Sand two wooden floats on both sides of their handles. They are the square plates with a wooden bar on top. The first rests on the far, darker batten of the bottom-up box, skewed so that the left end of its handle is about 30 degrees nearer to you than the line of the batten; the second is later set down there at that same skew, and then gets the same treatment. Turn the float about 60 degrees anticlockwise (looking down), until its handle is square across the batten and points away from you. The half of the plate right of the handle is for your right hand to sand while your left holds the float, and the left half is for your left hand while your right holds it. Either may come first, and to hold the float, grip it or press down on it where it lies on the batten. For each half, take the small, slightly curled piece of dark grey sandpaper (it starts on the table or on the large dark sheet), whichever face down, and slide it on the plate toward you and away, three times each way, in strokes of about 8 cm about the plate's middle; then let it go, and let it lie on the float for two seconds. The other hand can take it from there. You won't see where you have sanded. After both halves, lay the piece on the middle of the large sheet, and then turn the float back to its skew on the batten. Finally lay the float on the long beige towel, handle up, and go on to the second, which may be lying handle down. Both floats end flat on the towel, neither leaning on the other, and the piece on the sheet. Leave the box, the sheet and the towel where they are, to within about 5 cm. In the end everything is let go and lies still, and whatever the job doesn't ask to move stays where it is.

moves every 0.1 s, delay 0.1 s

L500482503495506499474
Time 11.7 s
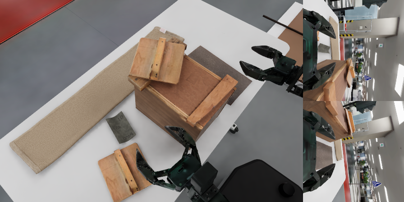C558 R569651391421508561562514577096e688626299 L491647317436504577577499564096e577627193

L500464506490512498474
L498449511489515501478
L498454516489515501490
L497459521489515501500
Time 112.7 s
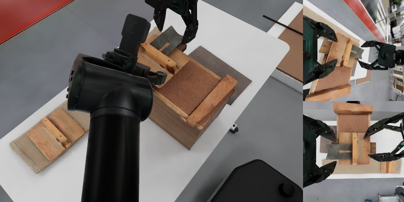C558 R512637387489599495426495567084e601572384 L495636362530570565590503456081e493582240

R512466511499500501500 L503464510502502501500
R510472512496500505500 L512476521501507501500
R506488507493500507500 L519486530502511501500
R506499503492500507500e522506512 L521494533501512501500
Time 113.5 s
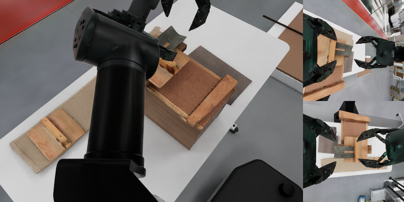C558 R517627392476595482425494566084e613572391 L506628378542570558578505438083e495579257

R504500503494500505500 L512495522501507500500e508502527
R507499503491499507500 L504495512501503501500
R510499506488499510500 L502494506
R511500510488501511500 L499494503
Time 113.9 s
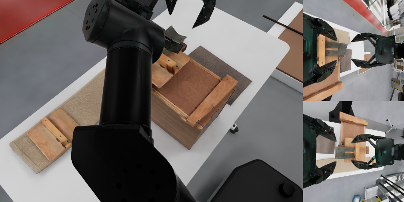C558 R519626393467589470425495566084e621576394 L510628383545571555574505433083e497579264

R510501507490500509500 L499494502
R508501504492499507500 L499494502
R504501503496500504500 L500496502
R504501504496501504500 L500497501
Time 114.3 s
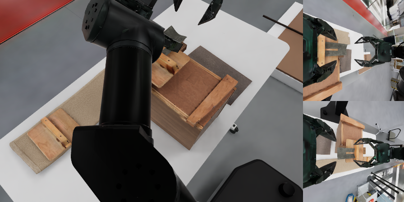C558 R522626395458582461426494567084e629581396 L509628383545570555574505433083e497579264

R505499503494500505500 L500498501
R507501506493500505500
R506501506493500505500
R504502504496500503500
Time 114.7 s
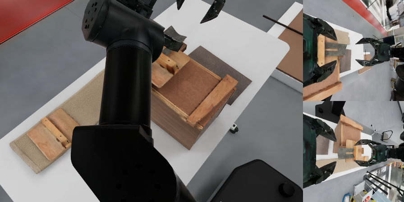C558 R523625396453575453425494566084e633584396 L509627383545570555574505433083e497579264

R502502502
hold
hold
R500500500500500500460 L498507503503500503500
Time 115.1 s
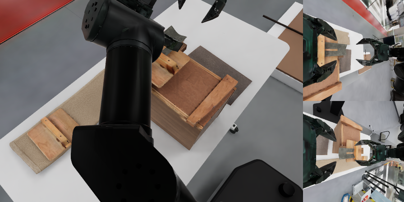C558 R524626397452574453426494567084e634585396 L509627383545570555574505433083e497580264

R500500500500500500460 L497513505505499505500
R500500500500500500460 L500517503504499504500
R500500500500500500473 L502513502502500503500
R500500500500500500488 L502512500
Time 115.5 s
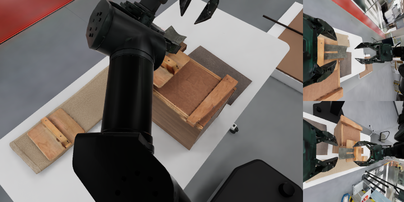C558 R524626397452574453426494567042e634585396 L508631386540569560574515435083e497582263

R500500500500500500495 L501511499
L501511498
L500511499
L500511499
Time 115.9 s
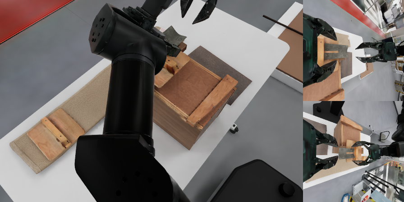C558 R524626397452574453426494567038e634585396 L508634386540569560574515434083e497583263

L501511499
L501508499
L501505499
L500503499
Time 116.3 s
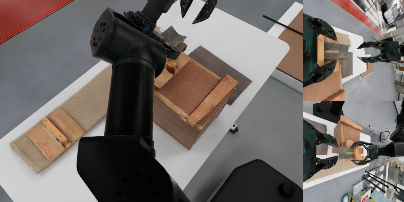C558 R524626397452574453426494567038e634585396 L508636386540569560574515434083e497584263

L500503499
L500503499
L500503499
L500502499
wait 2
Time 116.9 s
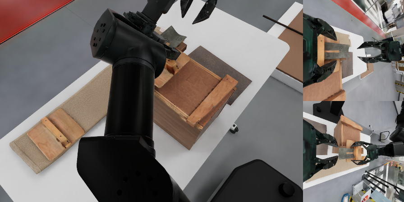C558 R524626397452574453426494567038e634585396 L508636386540569560574515434083e497584263

hold
L500500500500500500470
L500500500500500500470
L500500500500500500476
L500500500500500500490
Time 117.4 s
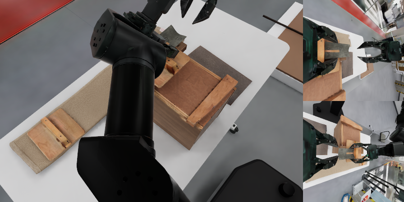C558 R524626397452574453426494567038e634585396 L508636386540569560574515434064e497584263

L500501499500500500491
L500501499500500500491
L500500500500500500491
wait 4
L502485500
L503470500
L503467501
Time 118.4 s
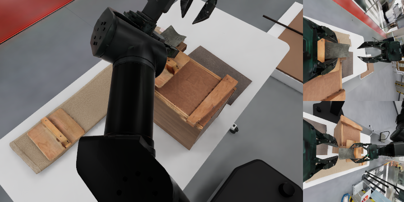C558 R524626397452574453426494567038e634585396 L509633385539570559574514434064e497582263

L490476493497501500490
L479486481492500500490
L474489482493499501490
R492503490 L474493482495500501490
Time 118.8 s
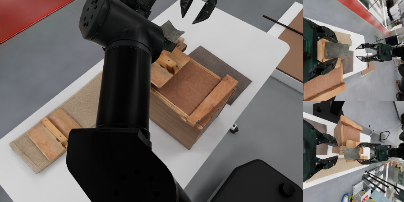C558 R524626397452574453426494567038e633585396 L503626380540574554574509433064e496577262

R484506480 L472497479495500500490
R484507477 L474499482496499500490
R484508478 L475500483
R482508478 L474503480
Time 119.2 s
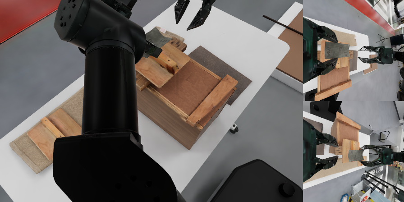C558 R518628390451574453426494567038e630586395 L494626372540577549573505432064e495574259

R484507478 L474504481
R485507479 L476505482e498508487
R485507481 L479505482e498508489
R486507480 L479503484
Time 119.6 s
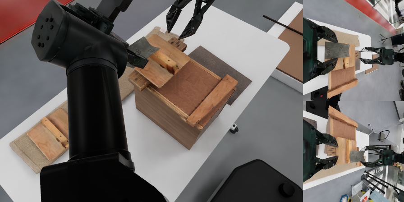C558 R511630381452574453426494567038e625588393 L484628364540577549574505432064e494576255

R491505487 L484501489
R495508493 L493506497
R497511497 L500510502
R498513498 L501511503
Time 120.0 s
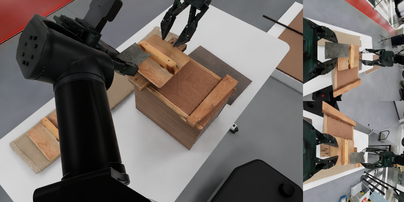C558 R508632378452574453426494566038e623589392 L481631361540577550574505433064e493577253

R499510499 L501508502
R499508500 L501507502
R499508500 L501507503
R499509499 L501507503
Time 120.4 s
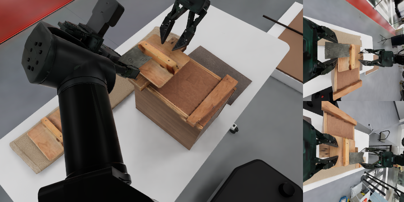C558 R508635378452574453426494566038e622590391 L481634362540577549574505433064e494579253

R499509499 L500507502
R499506499 L500504501
R499503500 L500503501
R500503500 L500502501
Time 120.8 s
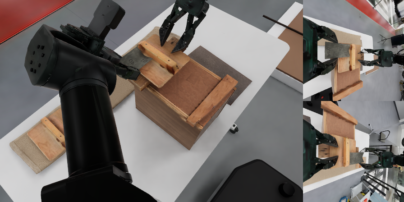C558 R508637377452574452425494566038e622591391 L481636363540577550574505433064e494580254

R500503500
R500503500
R500503500
R500502500
R500502500
R501502500
R501502500
R501502500
R501502500
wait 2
L502500498499500501490
L504500496498501502490
L515500486497501502490
L525500478497501502490
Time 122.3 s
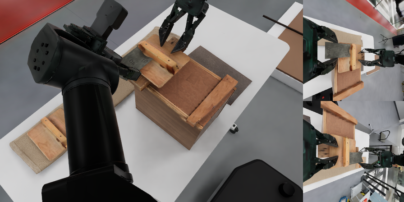C558 R507637377452574453425494566038e622591391 L483637361538579548574505433064e494579251

L520498484
L521498484499501501490
L525499479
L520498484499501501490
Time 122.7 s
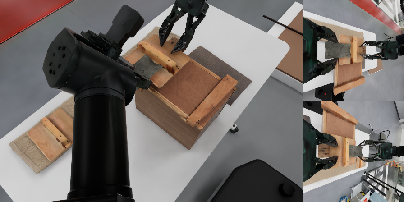C558 R507637377452574453425494566038e622591391 L491638353536581546574505433064e493579244

L514497490
L512496492499501501490
L503496498499501502490
L496496506498501502490
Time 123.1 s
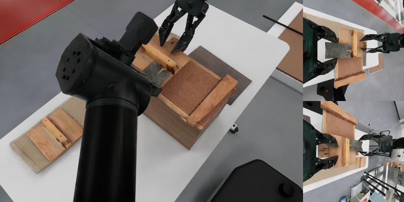C558 R507637377452574453425494566038e622591391 L495638350535583544573505432064e493578241

L484496516
L475495523499499501490
L481495516
L482495517499500501490
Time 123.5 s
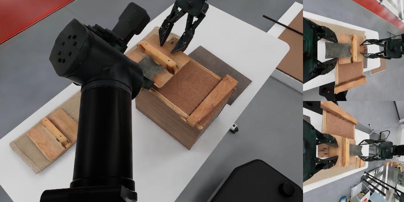C558 R507637377452574453425494566038e622591391 L488638356533585542574505433064e493577249

L477495521
L483495517e504502522
L488495509500499501490
L491495509500499501490
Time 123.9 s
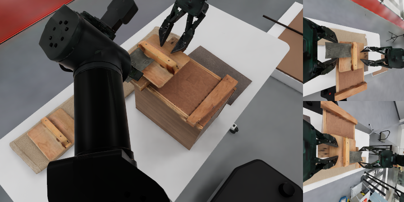C558 R507637377452574453425494566038e622591391 L481637362532586540573505432064e494577257

L498496503498499502490
L506497494496500503490
L518498484496501504490
L526499478497500503490
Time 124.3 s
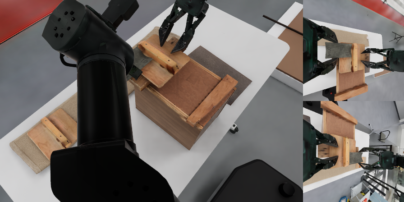C558 R507637377452574453425494566038e622591391 L482637360527589537574506433064e494576257

L521498484
L521498484499502501490
L524499479499501501490
L520498485
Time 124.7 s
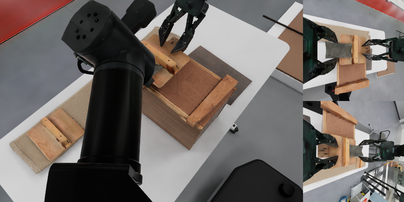C558 R507637377452574453425494566038e622591391 L491638352525590535574505433064e493575250

L514497491499501500490
L511497492499500501490
L504496499499500501490
L496496506498501501490
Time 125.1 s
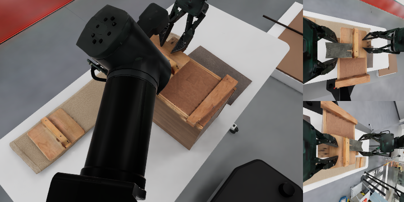C558 R507637377452574453425494566038e622591391 L494639349524591533574505433064e493575249

L484495516498500502490
L476495523
L483495516e503501518
L482495515499500501490
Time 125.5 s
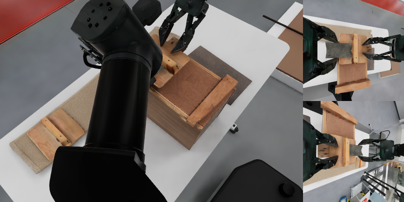C558 R507637377452574453425494566038e622591391 L487638355521593530573505432063e494574256

L478495522
L483495517
L489496509499499500490
L491496508
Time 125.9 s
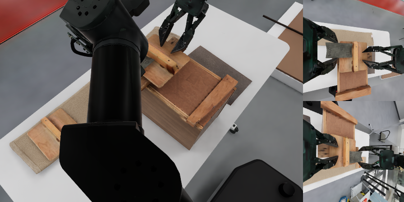C558 R507637377452574453425494566038e622591391 L481638361521593529573505432063e496573263

L498496503498500503490
L505497494496499504490
L519498484496500504490
L526499478497501503490
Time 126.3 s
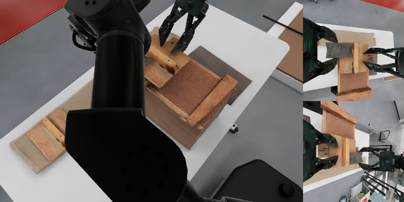C558 R507637377452574453425494566038e622591391 L482638359516596525574505433063e496572264

L520499484
L521499485499501500490
L524499479499500501490
L520497485
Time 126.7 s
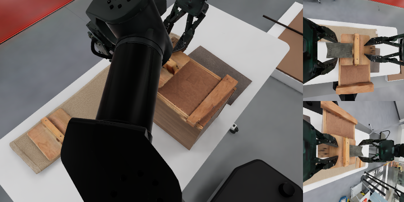C558 R507637377452574453425494566038e622591391 L490639351513597522574505433063e494571258

L514496491499501500490
L511496493499500501490
L503496501499500501490e501501505
L492496510498501501490e503500513
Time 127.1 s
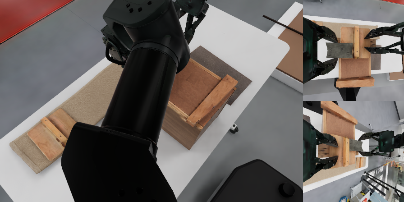C558 R507637377452574453425494566038e622591391 L493639349511597520574505433063e494571258

L482496519498500501490
L476496523
L473495523499499501490
L483495514
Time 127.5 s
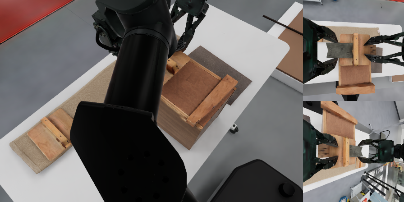C558 R507637377452574453425494566038e622591391 L485638357510598517573505432063e496571265

L487495512
L486496513499500501490
L486496513
L498497504
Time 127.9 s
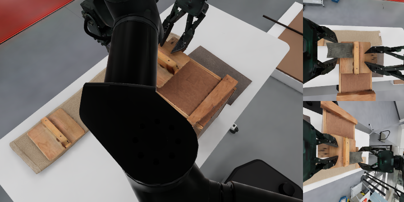C558 R507637377452574453425494566038e622591391 L479638362508598516573505432063e498570271

L506498496
L510498495
L510497496500501500490
L509498497
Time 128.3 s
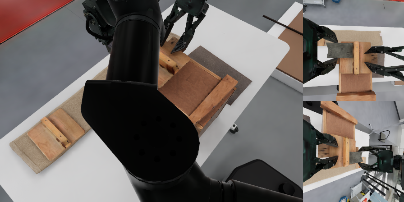C558 R507637377452574453425494566038e622591391 L481638360508598516574505433063e498570271

L509498497
L508498496
L508498497
L506497499
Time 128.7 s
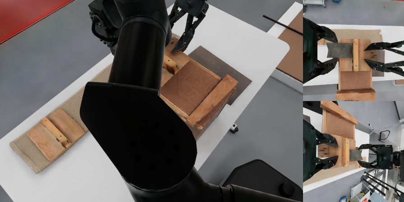C558 R507637377452574453425494566038e622591391 L483638359507599516574506432063e498570269

L504497500
L503497500
L503497500
L503497500
L502497501
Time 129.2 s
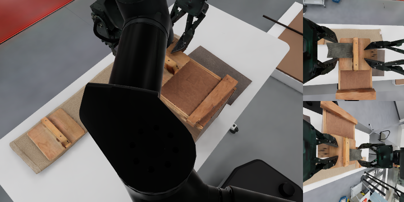C558 R507637377452574453425494566038e622591391 L484638358507599515573505432063e497570269

L501497501
L501498500
hold
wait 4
R501502500500500500540 L500500500499500500522
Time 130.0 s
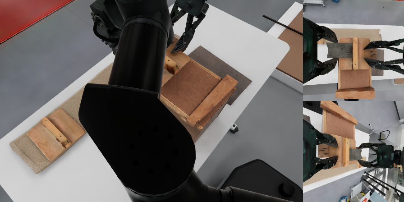C558 R507637377452574453425494566038e622591391 L485638358508598516573505432063e497570269

R501502500500500500540 L500500500499500500522
R502488500499500499538 L499499501500500501518
R500473500499500500521 L499498500500499501508
R493463498500500502510 L494482492501499500500
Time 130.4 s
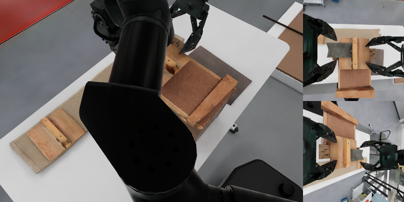C558 R508635377453574452426496567081e621590391 L485637358508598515574505433084e497568267

R491465495 L489466484502498499500
R481478485 L488472485505495497500
R473489477 L493486491508494495500
R470497474 L496497491509493494500
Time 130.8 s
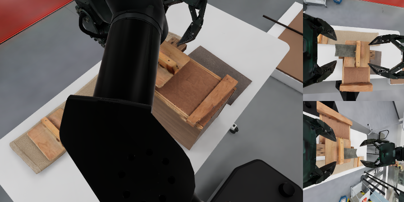C558 R502628372452574452426495567084e616587390 L481628353511597522578506437084e495567260

R481498484 L498498494506495496500
R480496485 L498498493506495496500
R475496483 L498499492507495495500
R473496477 L494500489507494495500
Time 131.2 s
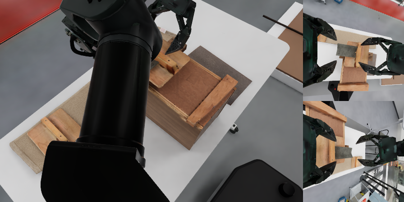C558 R493629365452574452426495567084e608587386 L479627350514593533583507444084e493570252

R480496484 L497499492506495496500
R490496494 L496499490508494495500
R496496499 L495499488509493494500
R498496501 L493500487508493494500
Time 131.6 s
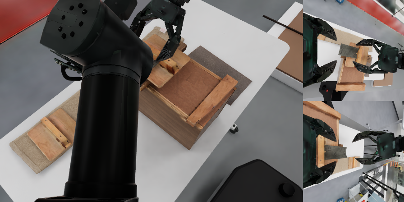C558 R489629360452574452426495567084e603586383 L477627346517588544588506453084e492575242

R498495501 L497499493505496497500
R498496500 L498500494504497498500
R499497499 L499499495504497497500
L497500493504496497500
